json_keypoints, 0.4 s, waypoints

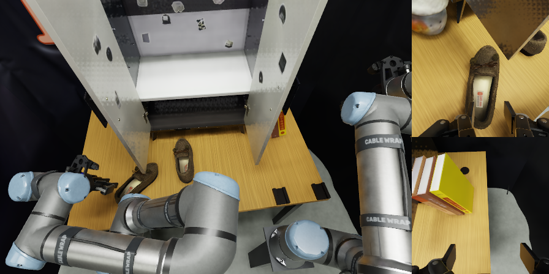R 367 -526 413, 46 2 -89, 3 -100 -1, 87. L 264 367 188, 34 -36 -87, -54 -83 13, 44. Camera -83 9 987, 55 -3 -84, -9 -100 -2
{"right": {"points": [311.7, -528.4, 519.2, 365.7, -471.9, 413.5, 368.7, -579.3, 412.2]}, "left": {"points": [223.3, 409.2, 293.0, 246.6, 340.0, 192.5, 280.8, 393.1, 184.2]}}

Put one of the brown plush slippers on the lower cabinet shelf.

{"left": {"points": [261.9, 386.7, 189.9, 287.2, 339.0, 78.0, 325.0, 390.9, 83.0]}}
